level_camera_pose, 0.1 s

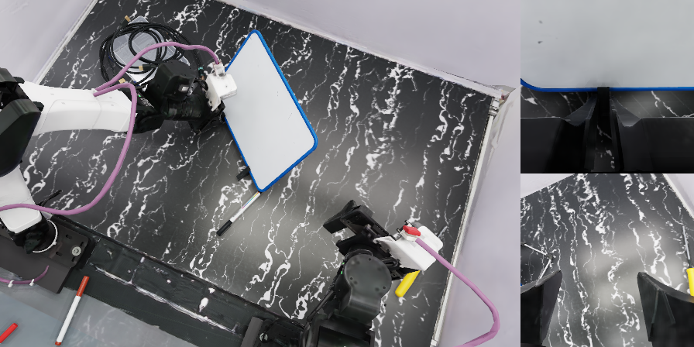R 207 629 109, 54 33 77, 75 23 -62, 88. L -93 799 397, 69 66 31, 41 0 -91, 13. Camera 822, 1 95 30, 100 -1 0
R552657277554533577575523438088 L477700349569566531541500409013

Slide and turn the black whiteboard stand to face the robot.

L474699346562566542556499417000
